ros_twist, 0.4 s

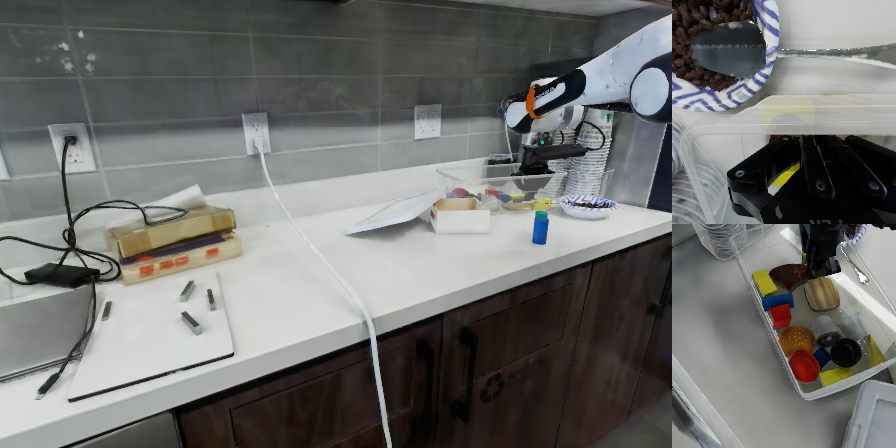R 730 -384 32, 7 -8 -99, 35 93 -5, 8. Camera 43 627 329, 85 -42 -32, -45 -89 -4

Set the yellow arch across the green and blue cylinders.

twist: {linear: {x: 0.003, y: 0.005, z: 0.049}, angular: {x: 0.00, y: 0.00, z: 0.00}}
gripper: {position: 0.000}
